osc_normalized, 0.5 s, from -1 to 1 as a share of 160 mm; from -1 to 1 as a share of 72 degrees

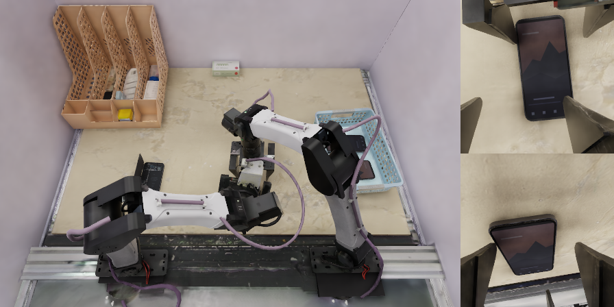R 265 -51 27, -5 -12 -99, -11 -99 13, 88. L 181 -10 67, 75 -7 -66, -16 -99 -7, 88. Camera -111 33 859, 48 -1 -88, -2 -100 1

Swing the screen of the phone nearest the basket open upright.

[-0.011, 0.008, -0.006, -0.001, 0.006, 0.007, -1.00, 0.002, -0.007, -0.148, -0.001, -0.002, 0.003, -1.00]
